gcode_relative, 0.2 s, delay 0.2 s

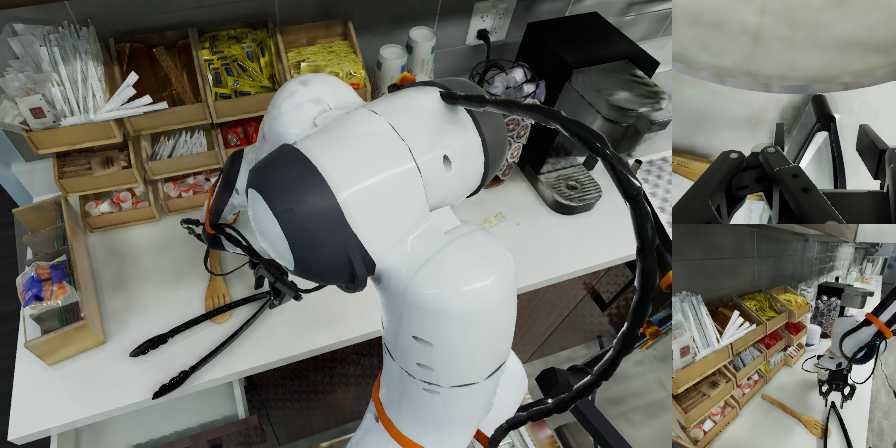R 397 150 32, -11 28 -95, -94 -35 1, 56. Camera -100 158 904, 58 -19 -79, -30 -95 1

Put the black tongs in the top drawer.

G4 P0
